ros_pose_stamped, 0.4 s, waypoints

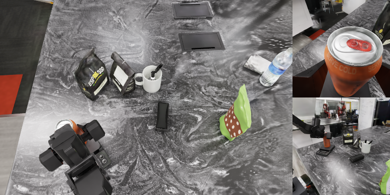R 431 190 142, 79 35 -50, 40 -92 0, 62. Camera 152 4 767, 48 -13 -87, -24 -97 1
pose: {position: {x: 0.4311, y: 0.1897, z: 0.1420}, orientation: {x: -0.847, y: -0.178, z: -0.490, w: 0.104}}
gripper: {position: 0.0623}

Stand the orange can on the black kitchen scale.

pose: {position: {x: 0.4321, y: 0.1894, z: 0.1413}, orientation: {x: -0.847, y: -0.175, z: -0.491, w: 0.103}}
gripper: {position: 0.0860}
